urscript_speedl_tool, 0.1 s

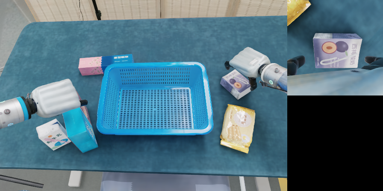R 290 648 473, 2 100 4, -56 -2 82, 98, tips -12 72 136, -19 157 139, -24 80 87, -36 83 68, -53 81 63. L -260 557 322, -11 98 19, 92 3 39, 59, tips 4 85 127, 19 135 143, 23 75 89, 35 81 71, 51 82 61. Camera 712, -6 84 54, 100 7 0

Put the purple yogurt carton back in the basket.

speedl(in_tool([-0.005, -0.003, 0.003, 0.00, 0.01, 0.03]), a=5) # right
rq_move(5) # right
set_thumb([0.000, 0.000, 0.000]) # right
set_index([0.000, 0.000, 0.000]) # right
set_middle([0.000, 0.000, 0.000]) # right
set_ring([0.000, 0.000, 0.000]) # right
set_little([0.000, 0.000, 0.000]) # right
speedl(in_tool([0.007, -0.006, -0.025, 0.00, 0.00, 0.00]), a=5) # left
rq_move(94) # left
set_thumb([0.000, 0.000, 0.000]) # left
set_index([0.000, 0.000, 0.000]) # left
set_middle([0.000, 0.000, 0.000]) # left
set_ring([0.000, 0.000, 0.000]) # left
set_little([0.000, 0.000, 0.000]) # left
